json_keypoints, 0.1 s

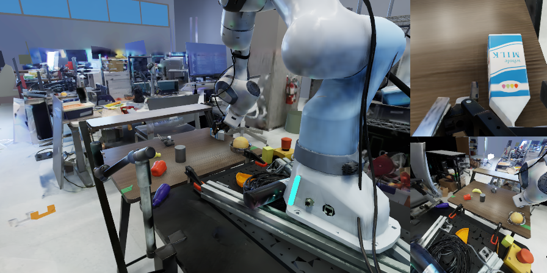R 658 -207 38, 69 -5 -72, -6 -100 1, 67. Camera -251 462 416, 79 -50 -34, -54 -84 0
{"arm": {"points": [575.9, -200.7, 125.3, 661.2, -162.9, 38.1, 655.6, -250.2, 38.7]}}

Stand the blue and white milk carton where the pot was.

{"arm": {"points": [592.2, -203.5, 107.3, 677.5, -164.5, 20.6, 672.9, -252.0, 21.0]}}
